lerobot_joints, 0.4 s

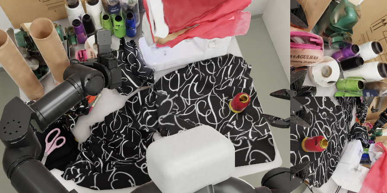R joints 24 -32 -36 -105 -15 11 79, 351 -373 124, 50 73 -47, 82 -57 0, 78. L joints -74 39 -88 -89 111 24 76, 611 231 115, 62 36 -70, 16 -93 -33, 92. Camera -12 96 1305, 35 -5 -93, -13 -99 0
{"right_j1.pos": 23.7, "right_j2.pos": -32.4, "right_j3.pos": -35.6, "right_j4.pos": -104.9, "right_j5.pos": -15.3, "right_j6.pos": 10.9, "right_j7.pos": 79.5, "right_grip.pos": 85, "left_j1.pos": -74.1, "left_j2.pos": 39.2, "left_j3.pos": -87.5, "left_j4.pos": -89.1, "left_j5.pos": 111.5, "left_j6.pos": 24.2, "left_j7.pos": 75.8, "left_grip.pos": 100}

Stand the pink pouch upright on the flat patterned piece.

{"right_j1.pos": 23.7, "right_j2.pos": -32.4, "right_j3.pos": -35.6, "right_j4.pos": -104.9, "right_j5.pos": -15.3, "right_j6.pos": 10.9, "right_j7.pos": 79.5, "right_grip.pos": 84, "left_j1.pos": -73.8, "left_j2.pos": 37.6, "left_j3.pos": -88.2, "left_j4.pos": -84.8, "left_j5.pos": 110.5, "left_j6.pos": 24.9, "left_j7.pos": 73.5, "left_grip.pos": 57}
